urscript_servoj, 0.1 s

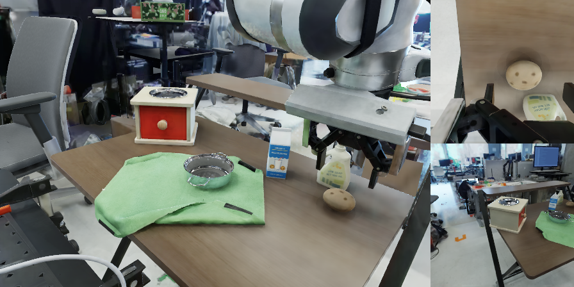R joints -25 44 8 -97 0 154 -24, 698 -203 75, 23 2 -97, -9 100 0, 80. Camera 245 -346 311, 65 64 -41, 71 -70 4
servoj([-0.4279, 0.7650, 0.1404, -1.6965, -0.0066, 2.6860, -0.4238])
rq_move(25)

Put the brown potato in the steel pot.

servoj([-0.4308, 0.8025, 0.1492, -1.6603, -0.0100, 2.6969, -0.4410])
rq_move(26)
